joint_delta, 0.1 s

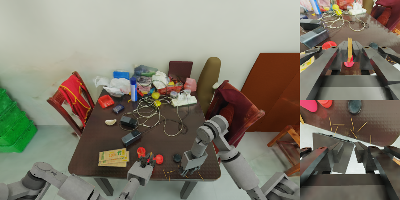R joints 117 -96 -101 -96 8 118 19, 386 -188 132, 0 1 -100, 28 -96 0, 27. L joints 56 95 11 -76 25 80 -112, 480 -2 117, 78 -30 -55, -33 -94 6, 9. Torso joints 88. Base. Camera 105 -1 900, 73 0 -68, -1 -100 0

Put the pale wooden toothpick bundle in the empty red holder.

R500500500500500500500502 L504497514511520496488498
